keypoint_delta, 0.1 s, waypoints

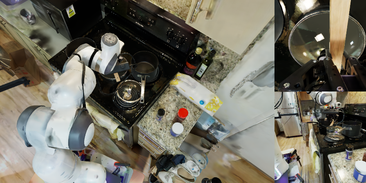R -141 909 647, -9 96 28, -95 1 -31, 22. Camera 1007, 1 89 45, 100 -1 0

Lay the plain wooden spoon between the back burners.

R502484502480502487522501501
